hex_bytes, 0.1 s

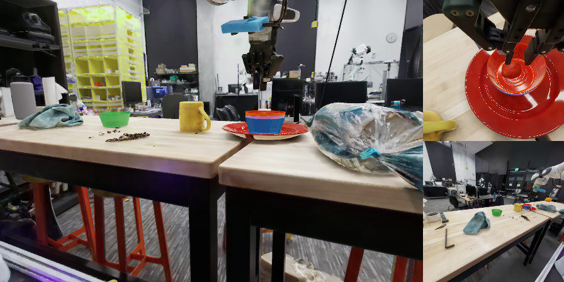R 140 -4 745, -1 99 17, 60 14 -79, 25. Camera 144, 0 21 98, 100 1 0

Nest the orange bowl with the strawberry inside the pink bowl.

7A07357A37A88197CBACA
